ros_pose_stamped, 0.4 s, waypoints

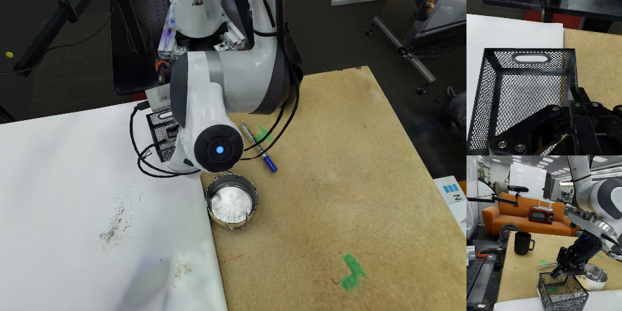R 394 -81 93, -66 -10 -74, -15 99 0, 3. Camera 820 -67 701, -46 10 -88, 21 98 0
pose: {position: {x: 0.3938, y: -0.0806, z: 0.0926}, orientation: {x: 0.070, y: -0.930, z: 0.028, w: 0.359}}
gripper: {position: 0.0031}

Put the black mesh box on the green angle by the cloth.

pose: {position: {x: 0.3993, y: -0.0196, z: 0.0892}, orientation: {x: 0.045, y: -0.932, z: 0.018, w: 0.359}}
gripper: {position: 0.0000}
